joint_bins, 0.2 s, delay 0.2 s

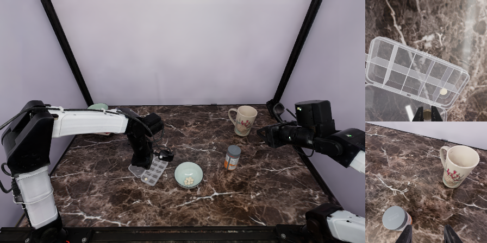R joints 25 49 43 -28 0 0, 278 -291 218, 76 31 -57, 37 -93 -1, 37. L joints -46 107 77 -57 2 45, 245 145 61, 1 -7 -100, -100 2 -1, 10. Camera -176 -1 655, 76 0 -65, 0 -100 -1

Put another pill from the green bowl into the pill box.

128 128 128 128 128 128 100 128 129 124 133 128 128 18
